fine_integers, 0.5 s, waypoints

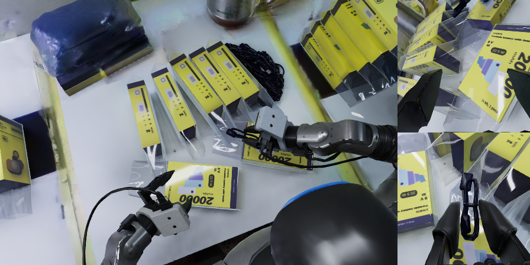R 244 -57 114, 48 64 -60, 79 -61 -2, 22. L 183 128 124, 47 -76 -45, -82 -18 -55, 75. Camera 90 117 762, 29 -11 -95, -35 -94 0
24434,-5679,11424,-22475,-10869,-11001,2154,18330,12813,12410,16862,-18745,15348,7507

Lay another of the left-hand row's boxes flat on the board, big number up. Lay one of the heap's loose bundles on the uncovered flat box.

18152,5030,8939,-21450,-12996,-10001,1124,26276,14571,13673,23522,-11188,15137,6736
